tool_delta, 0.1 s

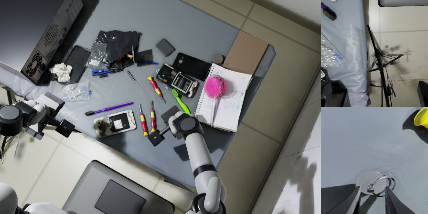R 42 1416 235, 0 100 1, -60 -1 80, 26. L -364 1246 230, 0 100 -2, -51 -2 -86, 89. Camera 1438, -1 98 21, 100 1 0

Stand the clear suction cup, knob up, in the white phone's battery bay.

R500499504500500499478 L500500500500500500499
